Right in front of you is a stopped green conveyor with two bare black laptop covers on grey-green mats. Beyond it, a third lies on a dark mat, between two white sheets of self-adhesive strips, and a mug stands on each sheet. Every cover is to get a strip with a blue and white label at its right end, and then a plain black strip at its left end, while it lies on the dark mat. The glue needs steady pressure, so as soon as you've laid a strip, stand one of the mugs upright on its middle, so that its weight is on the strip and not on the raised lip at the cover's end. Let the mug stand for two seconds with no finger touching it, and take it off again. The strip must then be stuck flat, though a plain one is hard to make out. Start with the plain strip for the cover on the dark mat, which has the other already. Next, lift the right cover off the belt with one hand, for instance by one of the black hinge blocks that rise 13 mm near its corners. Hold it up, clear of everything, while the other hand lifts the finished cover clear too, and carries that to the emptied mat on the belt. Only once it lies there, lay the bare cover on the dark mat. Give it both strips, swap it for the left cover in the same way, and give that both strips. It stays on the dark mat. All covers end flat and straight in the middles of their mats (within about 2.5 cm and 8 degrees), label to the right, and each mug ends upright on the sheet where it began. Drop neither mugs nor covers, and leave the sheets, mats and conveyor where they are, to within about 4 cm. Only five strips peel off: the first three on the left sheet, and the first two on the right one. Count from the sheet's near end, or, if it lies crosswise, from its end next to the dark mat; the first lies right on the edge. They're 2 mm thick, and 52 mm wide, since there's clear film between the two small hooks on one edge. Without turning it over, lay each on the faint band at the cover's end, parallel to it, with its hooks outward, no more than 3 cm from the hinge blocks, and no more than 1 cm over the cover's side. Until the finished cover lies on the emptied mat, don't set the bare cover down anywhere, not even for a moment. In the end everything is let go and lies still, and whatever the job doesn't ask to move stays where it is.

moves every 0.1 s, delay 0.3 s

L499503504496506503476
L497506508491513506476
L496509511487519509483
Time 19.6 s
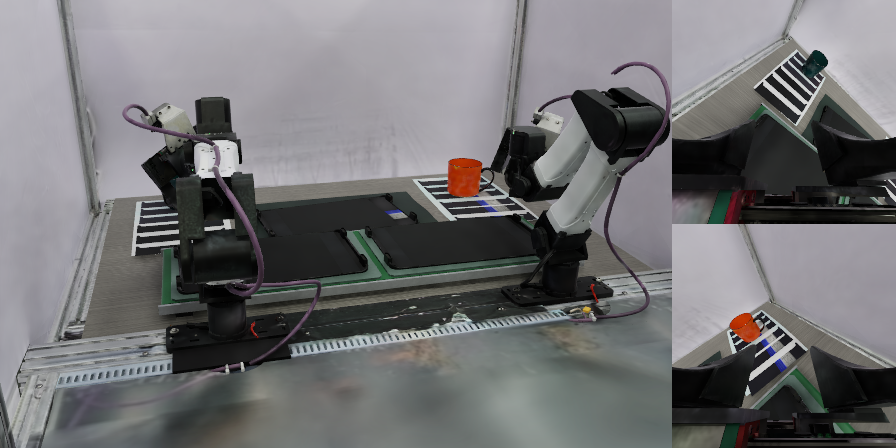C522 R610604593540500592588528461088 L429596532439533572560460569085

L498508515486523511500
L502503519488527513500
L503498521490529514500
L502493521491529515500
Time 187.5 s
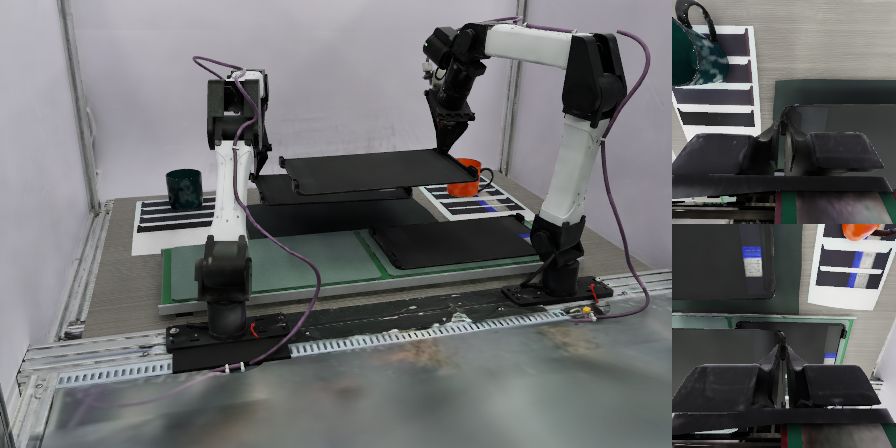C522 R558590578483585549596504526010 L446621609486589543596502527009

L483459478513504496491
L488461486513504497491
L484463490513503498491
L485467489513503498491
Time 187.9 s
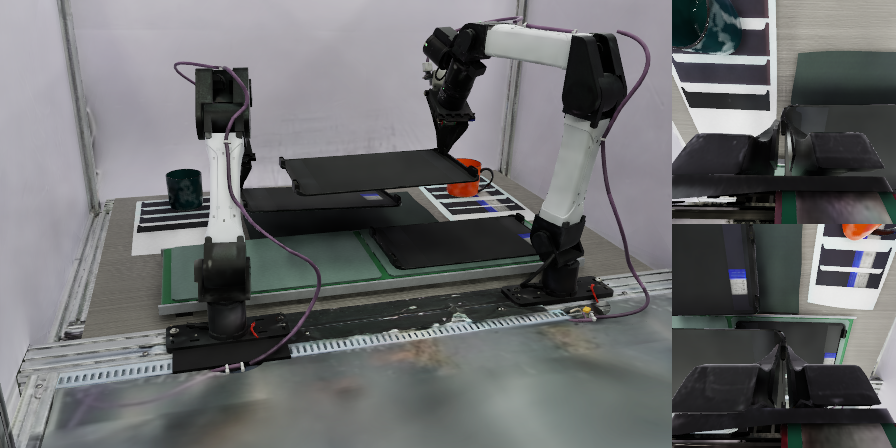C522 R558590578484585549596504526010 L440621597488591539596501527009

L483472479511504498491
L490471485511504498491
L490467485512504498491
L493468483513504499491
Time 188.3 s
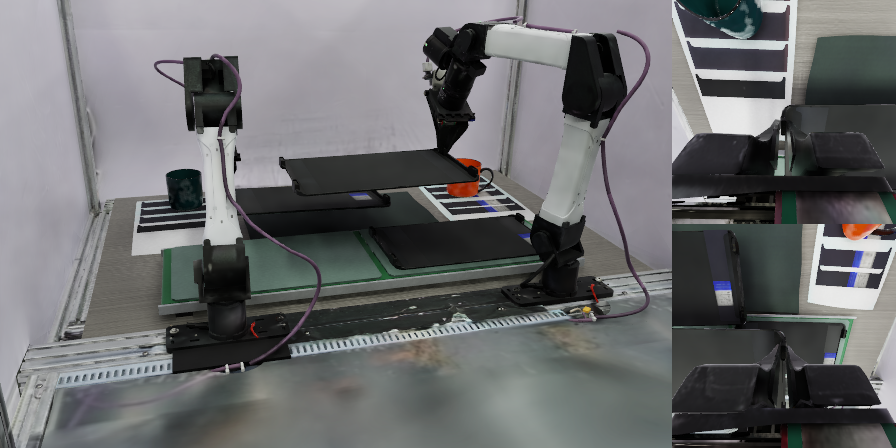C522 R558590578484585549596504526010 L432619587488591540596500528009

L493472474511504498491
L497473481510504498491
L496472482511504499491
L498475480511504499491
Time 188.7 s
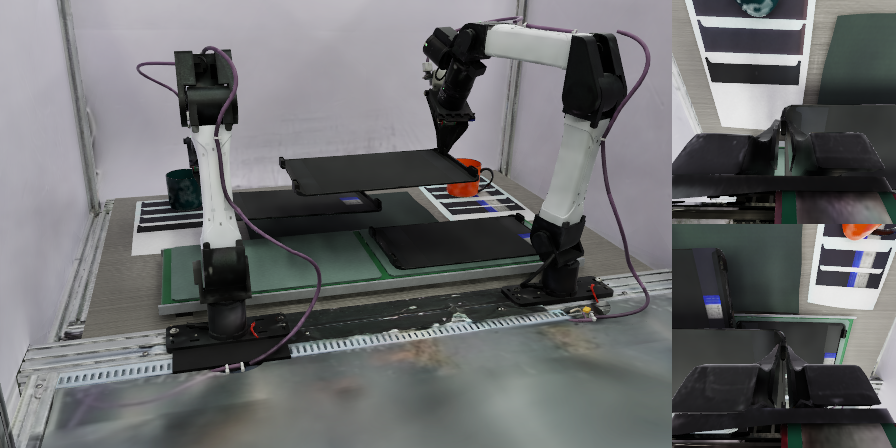C522 R558590578484585549596504526010 L429618578488590542596500528009

L499479469509504498491
L500477478509504498491
L499476480510503499491
L500479478509504499491
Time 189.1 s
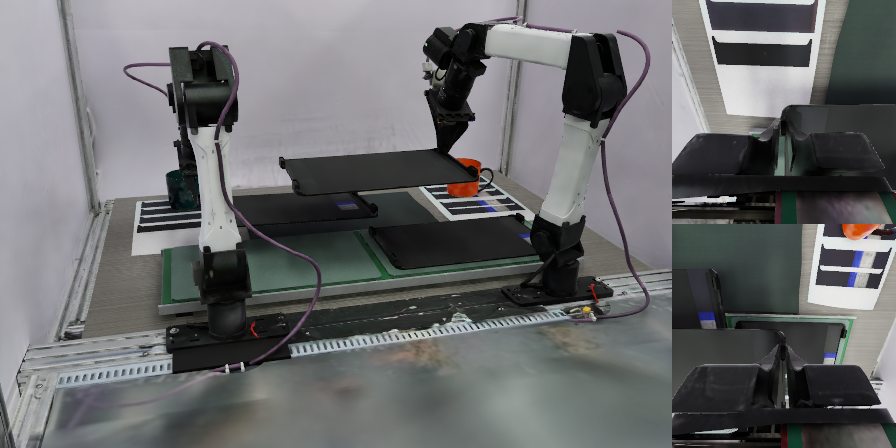C522 R558590578484585549596504526010 L426616565488590543596499528009

L499484468507504498491
L499482477507504498491
L499484476507504498491
L502488473506504498491
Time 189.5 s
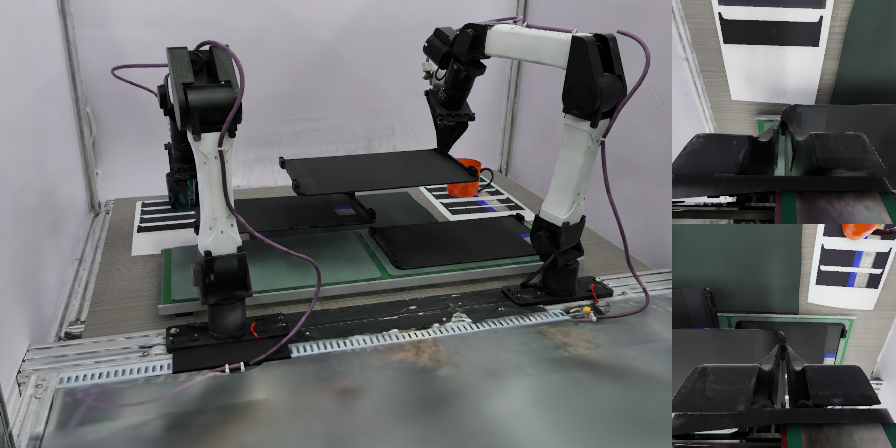C522 R558590578484585549596504526010 L424615556488589545596499528009

L502494464505504497491
L502491475505504498491
L503502484506504498491
L506515492505505498491
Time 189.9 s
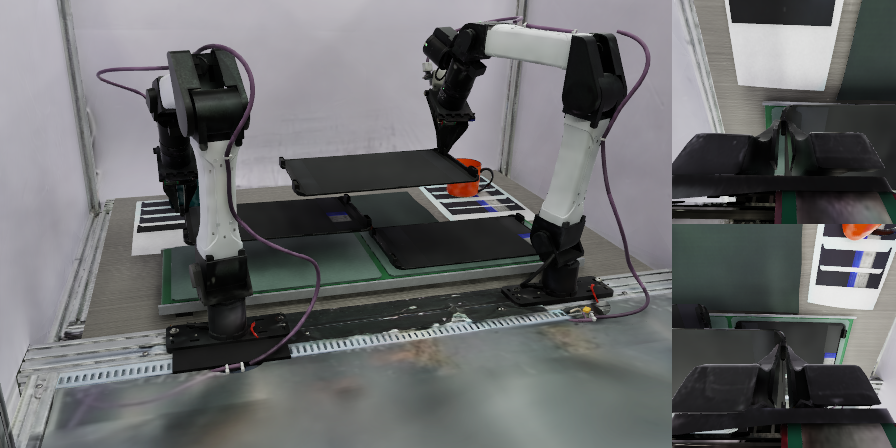C522 R558590578484585549596504526010 L421615544487588546596499529009

L507525493505505497491
L503512500506504498491
L500503510509503500491
L499499516510503501491
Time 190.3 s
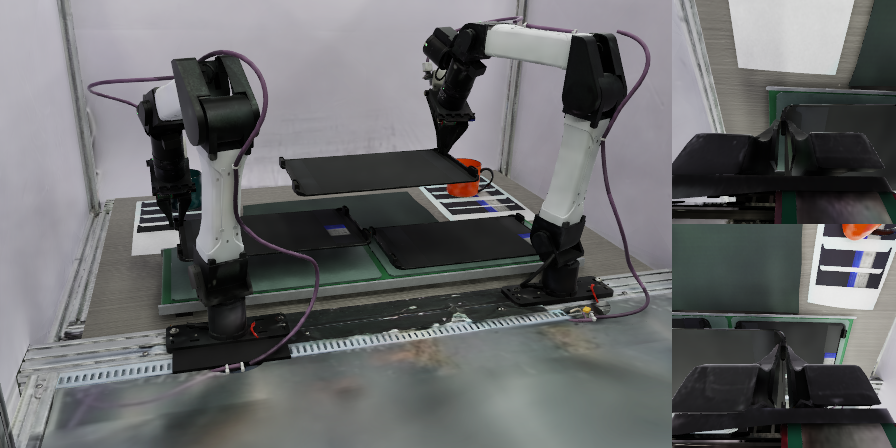C522 R558590578484585549596504526010 L422622537489589543596498528009

L501503515510503500491
L502504513508503499491
L502500513508503499491
L501495514507503499491
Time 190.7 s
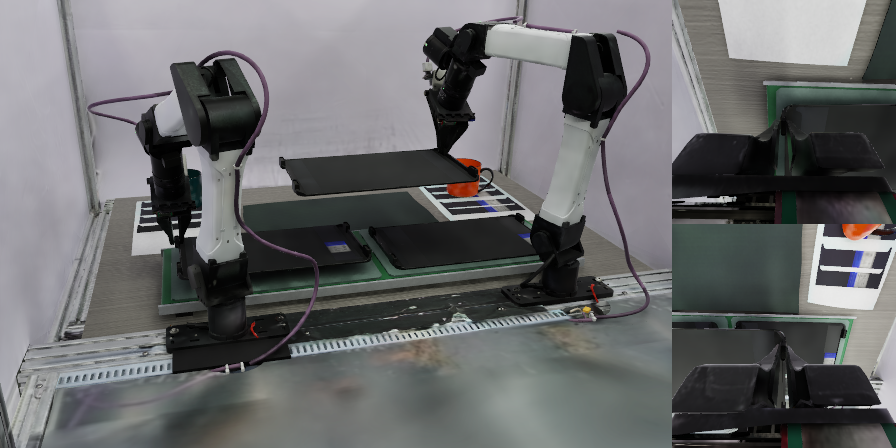C522 R558590578484585549596504526010 L422627536489589545596498527009

L501493513507503499491
L502492512506503498491
L503493511505502498491
L503493510505502497491
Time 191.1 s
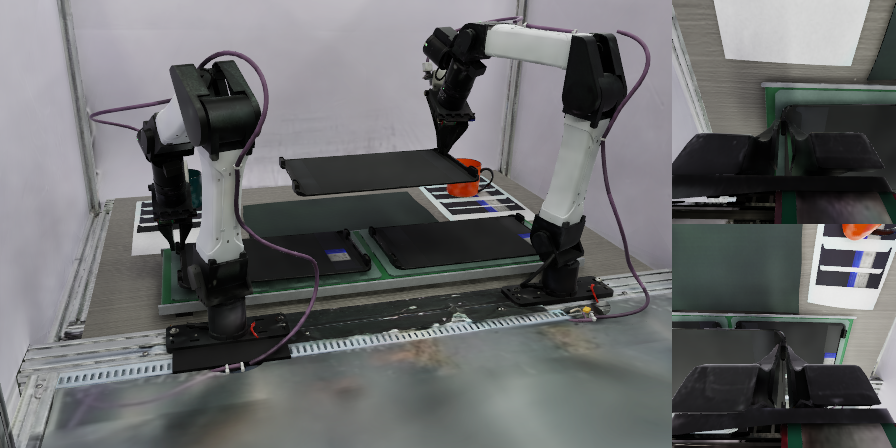C522 R558590578484585549596504526010 L421629537488588547596499527009

L503493510505502497491
L503496509504502498491
L501500507504501499491
L500502506
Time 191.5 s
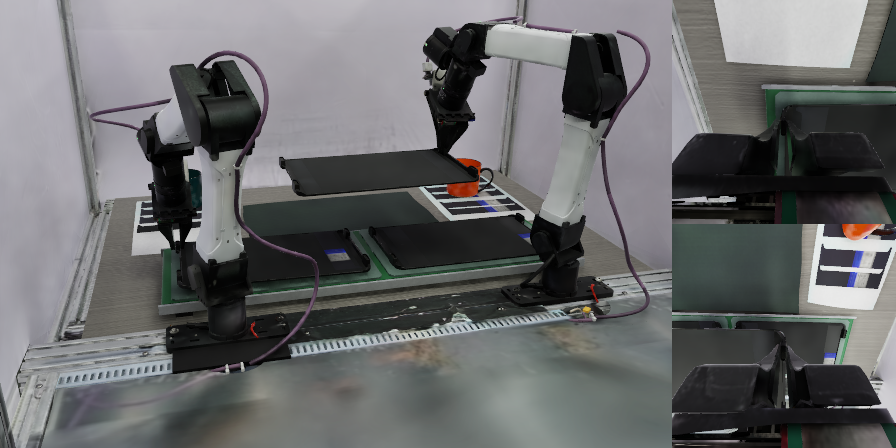C522 R558590578484585549596504526010 L422629537489587548597498526009

L500505504
L501509501
L501509500
L501507500
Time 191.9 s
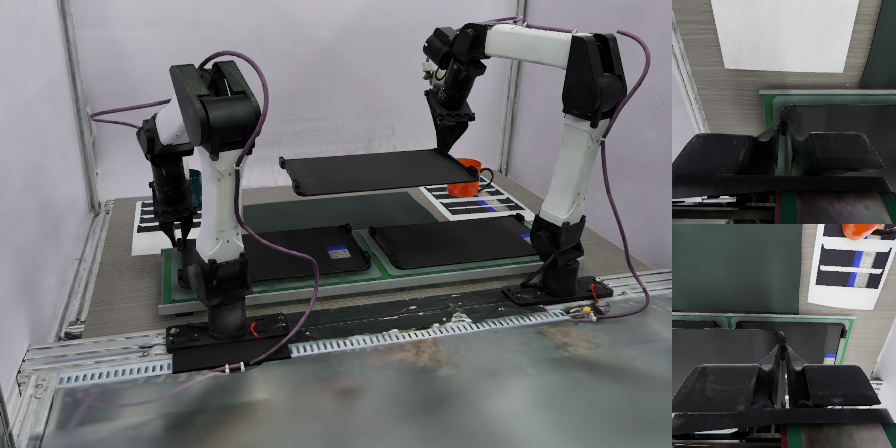C522 R558590578484585549596504526010 L422629539490585551597497525009

L500503501
L500502501
hold
hold
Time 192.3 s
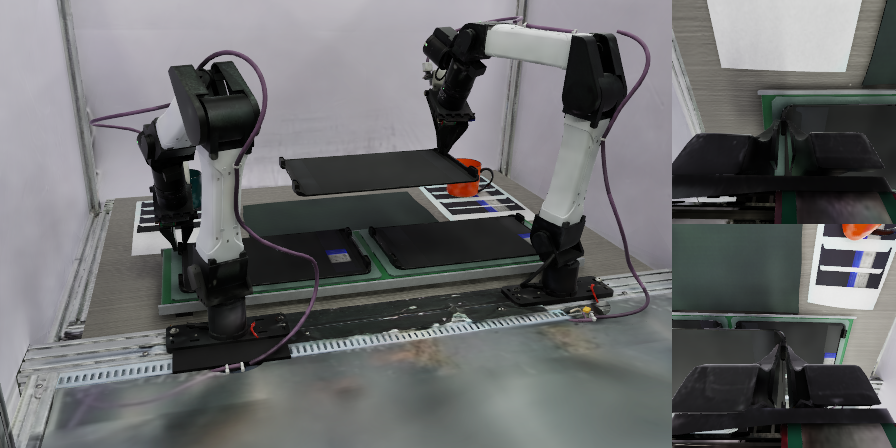C522 R558590578484585549596504526010 L422630539490586551597496524009

hold
hold
hold
hold
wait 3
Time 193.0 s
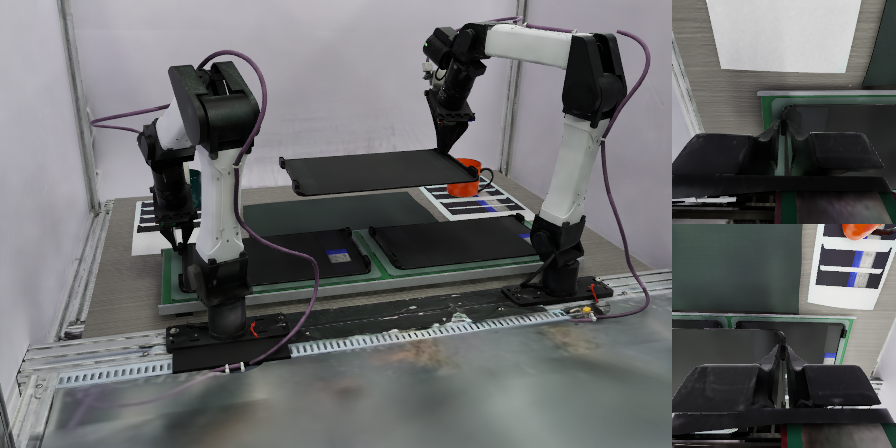C522 R558590578484585549596504526010 L422631539490585551597496525009

hold
L500500500499500499516
L500500500499500499516
L500499500499500499515
L498498499
L497497499
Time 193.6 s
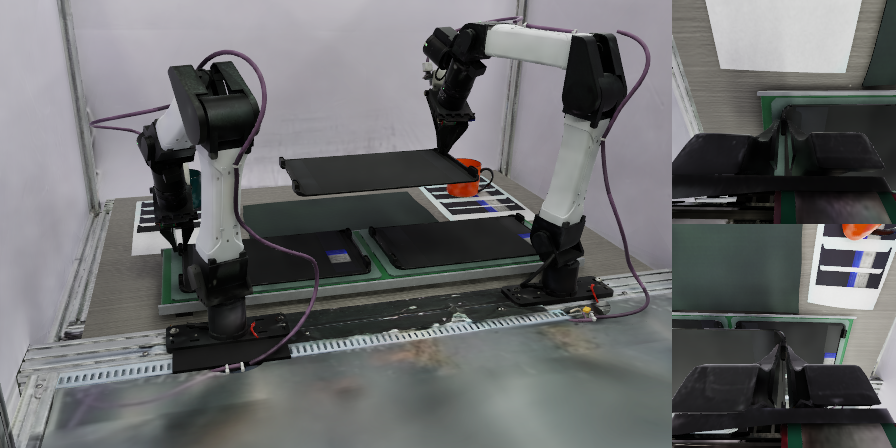C522 R558590578484585549596504526010 L423631539492585551597494524023

L497497499
L497497499
R496503512 L496483500
R492507524 L496470501
R488510537 L495456502
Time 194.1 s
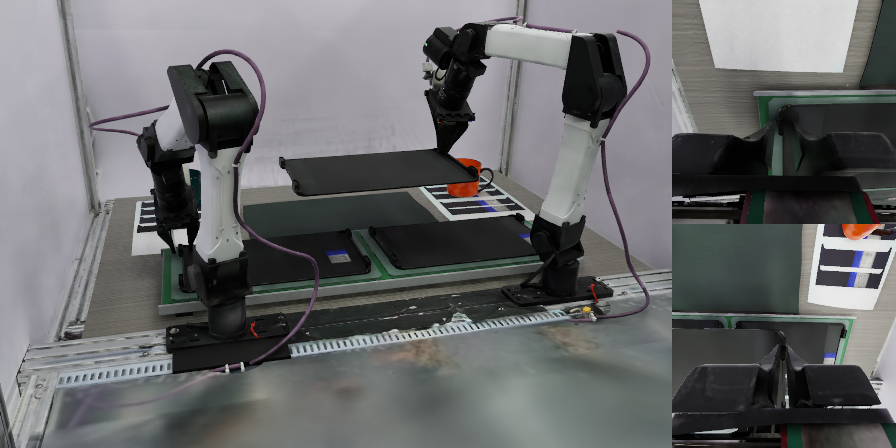C522 R558590578484585549596503526010 L423632539493586551597493524024

R484514547 L497451500500500503500
R482514546 L500455496
R481512545 L501468497496506503540
R479510546501498503491 L500480500494510504540
